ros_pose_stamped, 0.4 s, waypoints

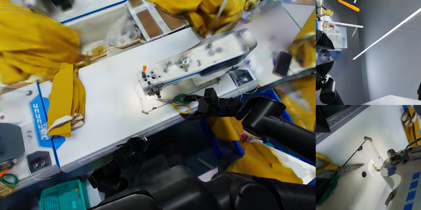R 268 -278 64, 41 67 -62, 75 -64 -18, 77. L 197 -52 228, 23 -81 54, -96 -28 -1, 19. Camera 204 -117 699, 19 -8 -98, -40 -92 0
right_pose: {position: {x: 0.2683, y: -0.2783, z: 0.0641}, orientation: {x: -0.833, y: -0.341, z: -0.354, w: 0.256}}
right_gripper: {position: 0.0773}
left_pose: {position: {x: 0.1969, y: -0.0524, z: 0.2276}, orientation: {x: 0.383, y: -0.291, z: 0.702, w: 0.526}}
left_gripper: {position: 0.0192}

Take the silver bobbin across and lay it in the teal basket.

right_pose: {position: {x: 0.2815, y: -0.3202, z: 0.0518}, orientation: {x: -0.815, y: -0.437, z: -0.337, w: 0.180}}
right_gripper: {position: 0.0779}
left_pose: {position: {x: 0.1969, y: -0.0523, z: 0.2275}, orientation: {x: 0.383, y: -0.291, z: 0.702, w: 0.526}}
left_gripper: {position: 0.0000}
